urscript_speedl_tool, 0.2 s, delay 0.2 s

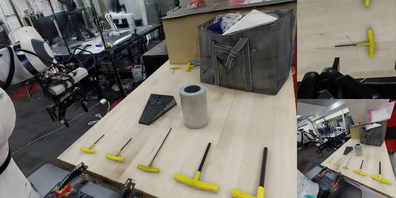R -348 365 625, 16 99 0, -57 9 -81, 88. Camera 505, -10 47 88, 98 20 0

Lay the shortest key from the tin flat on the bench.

speedl(in_tool([-0.001, 0.002, 0.001, 0.00, 0.00, 0.00]), a=5)
rq_move(0)
